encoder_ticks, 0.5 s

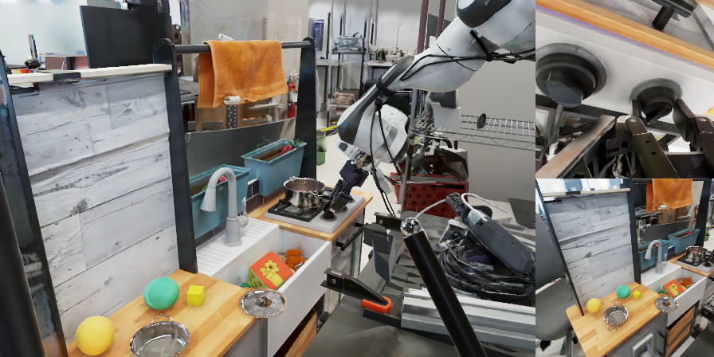R joints -61 70 28 -88 11 162 -89, 591 -377 142, 43 22 -88, -43 90 1, 36. Camera 119 684 638, 51 -80 -32, -84 -54 0
1350,2839,2362,1045,2176,3889,1040,36

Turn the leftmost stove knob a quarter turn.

1345,2865,2369,1118,2122,3767,942,0
